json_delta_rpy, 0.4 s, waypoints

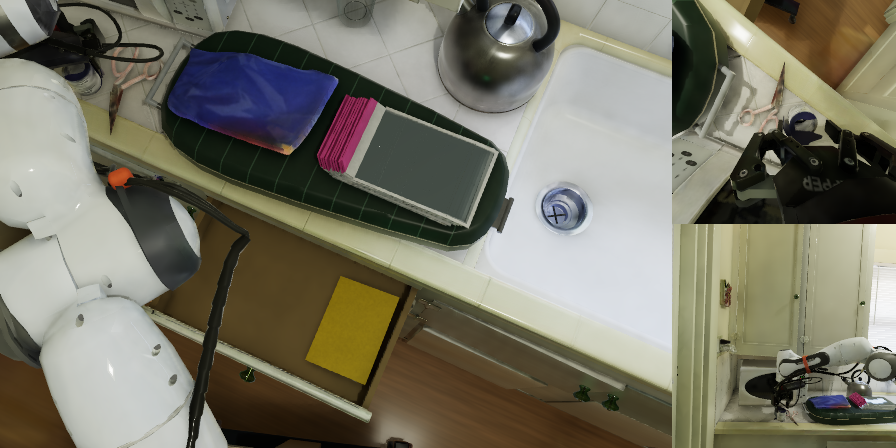R 662 425 60, -1 -1 -100, -30 95 -1, 76. Camera 171 -82 997, 28 3 -96, 12 -99 0

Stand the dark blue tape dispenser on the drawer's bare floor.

{"arm": {"position": {"x": 2.6, "y": 0.6, "z": -15.9}, "rotation": {"roll": 0.7, "pitch": -0.9, "yaw": -0.9}}}
